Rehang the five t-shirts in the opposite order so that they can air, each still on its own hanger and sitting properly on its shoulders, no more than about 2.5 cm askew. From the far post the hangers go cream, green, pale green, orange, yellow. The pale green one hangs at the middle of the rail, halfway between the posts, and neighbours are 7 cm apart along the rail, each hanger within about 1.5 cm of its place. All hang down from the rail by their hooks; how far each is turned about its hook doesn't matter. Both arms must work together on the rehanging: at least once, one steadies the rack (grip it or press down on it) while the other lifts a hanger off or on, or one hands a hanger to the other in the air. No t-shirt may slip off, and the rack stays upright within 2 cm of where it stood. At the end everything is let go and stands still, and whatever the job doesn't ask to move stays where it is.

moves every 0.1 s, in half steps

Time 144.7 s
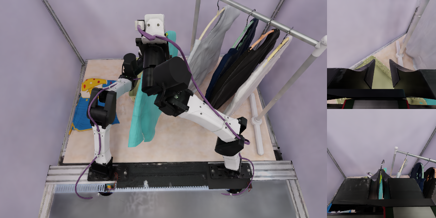C562 R495589363503475597600497496006 L489692439565503576576501435046

R488508430486480494495
R498510429486480494495
R499510415485476492495
R501512429488480492495
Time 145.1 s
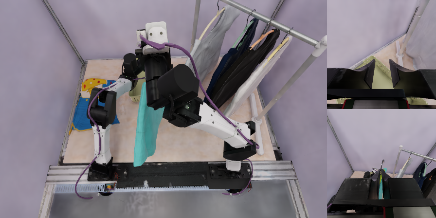C562 R493587351491479597600498509006 L489692439565503576576501435046

R508510428488480495495
R514516429488482492495
R515520417485478489495
R510520430488482489495
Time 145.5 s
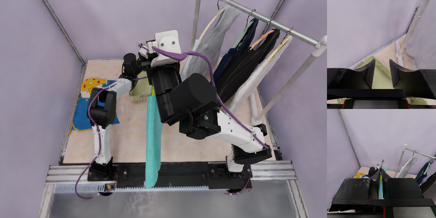C562 R495585339478483596598499522006 L489692439565503576576501435046

R521520433489482491495
R528522435488482489495
R533524423488478489495
R528522435489482491495
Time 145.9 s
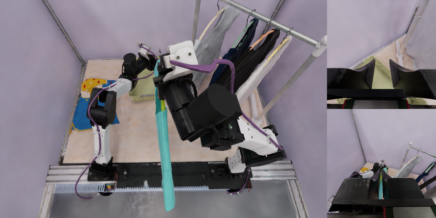C562 R498584328465486593594500535006 L489692439565503576576501435046

R537524440489484491495
R542528441489484488495
R542534427490478485495
R532534442492484485495
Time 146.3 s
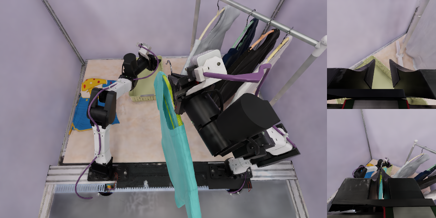C562 R505584317453490588588503548006 L489692439565503576576501435046

R546534456494484484495
R557536465494484484495
R565536458495478483495
R574532490497492484495
